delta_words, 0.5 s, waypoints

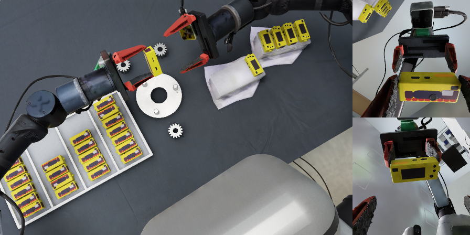R 6 635 255, -80 -10 -60, 36 71 -61, 85. L -63 645 235, 89 5 46, -27 -74 61, 60. Camera 919, 0 98 18, 100 0 0

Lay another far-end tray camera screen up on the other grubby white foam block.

R left 8 up 4 near 2 tipnear 1 ccw 2 tipleft 4 open 1 L right 10 up 5 ccw 1 tipright 5 close 13
